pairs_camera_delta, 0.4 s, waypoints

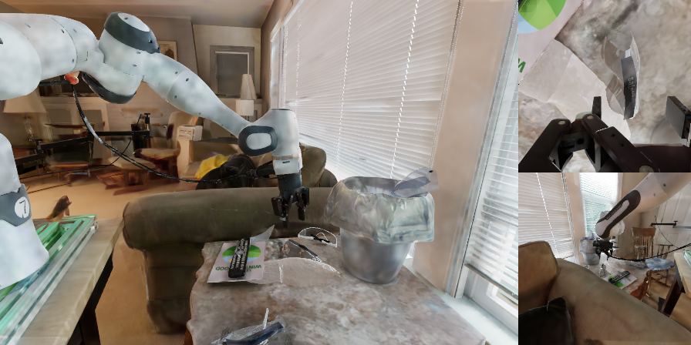R 110 155 795, 14 97 19, 78 -22 58, 64. Camera 483, 2 -97 -25

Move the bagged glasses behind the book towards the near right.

position x=+18 y=+101 z=+19 rotation rx=-3.6 ry=-3.1 rz=+0.9 grip=-4
